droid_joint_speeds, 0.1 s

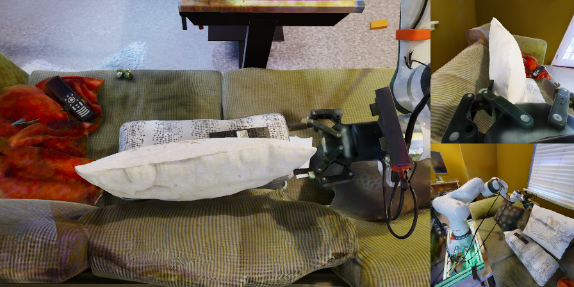R joints 33 71 -30 -56 -42 93 -65, 728 -34 451, -1 -97 -25, -100 -2 10, 88. Camera 982 -187 982, -45 0 -89, 0 100 0

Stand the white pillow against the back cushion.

[0.17, -0.80, 0.17, -0.69, 0.12, 0.38, -0.10, 0.00]
